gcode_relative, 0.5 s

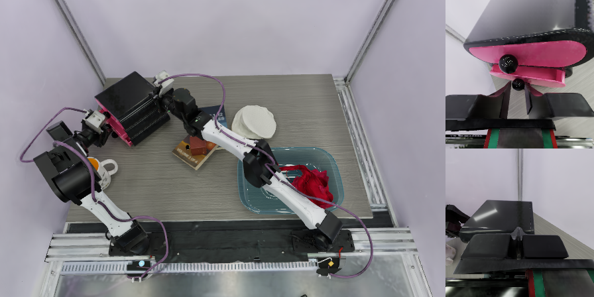R 499 282 201, 64 76 5, 76 -64 -1, 0. L 423 472 100, 86 -40 -31, -49 -81 -32, 30. Camera -182 17 951, 51 0 -86, -1 -100 -1

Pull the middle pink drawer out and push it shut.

T1 G91 G1 X-0.6 Y0.1 Z-0.1
T2 G91 G1 X-5.0 Y5.5 Z0.3 A1.0 B0.9 C0.8 S53.9
